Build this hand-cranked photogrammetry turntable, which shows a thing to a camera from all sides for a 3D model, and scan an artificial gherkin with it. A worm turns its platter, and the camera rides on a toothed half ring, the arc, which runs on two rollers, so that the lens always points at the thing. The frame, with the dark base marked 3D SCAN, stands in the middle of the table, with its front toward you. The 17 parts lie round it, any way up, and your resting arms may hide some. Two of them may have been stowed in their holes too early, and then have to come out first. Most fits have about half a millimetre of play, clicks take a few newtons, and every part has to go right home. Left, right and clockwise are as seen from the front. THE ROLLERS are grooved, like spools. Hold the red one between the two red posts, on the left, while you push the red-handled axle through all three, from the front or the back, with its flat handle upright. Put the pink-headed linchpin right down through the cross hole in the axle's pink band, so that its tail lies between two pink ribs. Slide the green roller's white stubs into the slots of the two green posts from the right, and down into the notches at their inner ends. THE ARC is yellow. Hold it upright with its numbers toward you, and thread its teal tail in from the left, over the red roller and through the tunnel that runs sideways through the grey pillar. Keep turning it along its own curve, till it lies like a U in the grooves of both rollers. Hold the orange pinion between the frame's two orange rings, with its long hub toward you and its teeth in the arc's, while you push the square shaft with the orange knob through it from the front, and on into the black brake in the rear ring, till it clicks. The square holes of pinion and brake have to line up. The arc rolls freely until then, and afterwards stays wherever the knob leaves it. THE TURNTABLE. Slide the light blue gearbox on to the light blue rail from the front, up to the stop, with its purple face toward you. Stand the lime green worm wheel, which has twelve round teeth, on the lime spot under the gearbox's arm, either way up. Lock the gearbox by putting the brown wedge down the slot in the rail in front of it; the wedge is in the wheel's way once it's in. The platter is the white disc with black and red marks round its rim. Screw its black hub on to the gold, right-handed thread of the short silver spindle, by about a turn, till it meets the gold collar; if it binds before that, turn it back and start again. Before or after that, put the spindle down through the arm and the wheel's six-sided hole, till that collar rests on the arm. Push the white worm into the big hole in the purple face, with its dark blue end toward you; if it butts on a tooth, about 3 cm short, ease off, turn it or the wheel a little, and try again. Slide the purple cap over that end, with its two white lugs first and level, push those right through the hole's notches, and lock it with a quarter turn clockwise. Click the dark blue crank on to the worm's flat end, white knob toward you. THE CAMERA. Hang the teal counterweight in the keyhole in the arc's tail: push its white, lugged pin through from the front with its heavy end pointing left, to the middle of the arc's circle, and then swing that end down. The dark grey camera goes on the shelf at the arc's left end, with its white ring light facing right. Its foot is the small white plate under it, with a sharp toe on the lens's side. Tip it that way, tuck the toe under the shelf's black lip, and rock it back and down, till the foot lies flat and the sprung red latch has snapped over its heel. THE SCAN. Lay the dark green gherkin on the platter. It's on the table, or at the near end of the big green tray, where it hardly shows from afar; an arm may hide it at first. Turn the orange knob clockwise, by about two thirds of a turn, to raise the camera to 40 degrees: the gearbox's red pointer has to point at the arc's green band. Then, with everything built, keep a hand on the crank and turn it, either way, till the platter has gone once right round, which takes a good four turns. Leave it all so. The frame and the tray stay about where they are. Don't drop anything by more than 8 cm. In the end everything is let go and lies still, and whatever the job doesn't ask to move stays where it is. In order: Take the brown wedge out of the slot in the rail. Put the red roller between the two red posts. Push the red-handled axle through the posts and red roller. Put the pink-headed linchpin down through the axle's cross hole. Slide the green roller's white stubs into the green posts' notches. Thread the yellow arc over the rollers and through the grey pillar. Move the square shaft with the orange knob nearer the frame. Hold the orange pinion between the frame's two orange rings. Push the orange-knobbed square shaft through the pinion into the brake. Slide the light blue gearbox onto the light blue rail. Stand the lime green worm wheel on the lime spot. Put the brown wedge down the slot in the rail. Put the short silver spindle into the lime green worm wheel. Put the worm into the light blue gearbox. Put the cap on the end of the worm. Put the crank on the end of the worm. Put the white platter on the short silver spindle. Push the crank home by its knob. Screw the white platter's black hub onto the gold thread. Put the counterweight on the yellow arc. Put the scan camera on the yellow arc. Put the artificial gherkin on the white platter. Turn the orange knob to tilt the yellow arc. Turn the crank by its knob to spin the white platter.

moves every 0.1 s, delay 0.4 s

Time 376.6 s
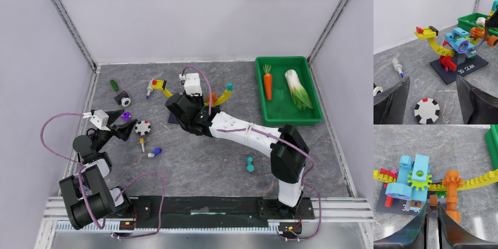C561 R503686382514535593598485490009 L440686366564486576576499435065

R491496501508505509492
R493497499507505507492
R495501500506504506492
R497503501506504505492
